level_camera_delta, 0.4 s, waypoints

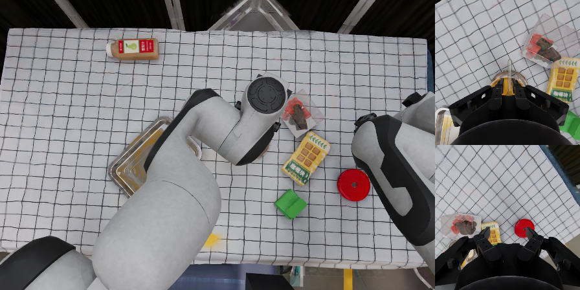R 397 758 133, 0 100 0, 69 0 -72, 85. L 110 830 215, 7 99 12, 87 0 -49, 20. Camera 911, 0 99 17, 100 0 0

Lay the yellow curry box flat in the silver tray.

R500500500500500500500 L502501498500501500499
